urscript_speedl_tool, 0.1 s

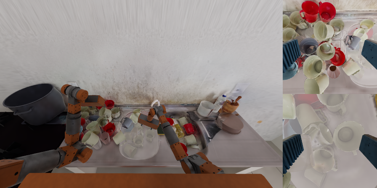R 37 742 463, -9 96 25, 93 17 -32, 79. L -316 492 472, 0 87 50, 100 0 -1, 88. Base. Camera 925, -1 63 77, 100 1 0

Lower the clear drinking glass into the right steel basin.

speedl(in_tool([-0.183, -0.235, -0.018, 0.12, -0.03, -0.38]), a=5) # right
rq_move(25) # right
speedl(in_tool([0.000, 0.000, 0.000, 0.00, 0.00, 0.00]), a=5) # left
rq_move(0) # left
set_base([0.000, 0.000, 0.03])
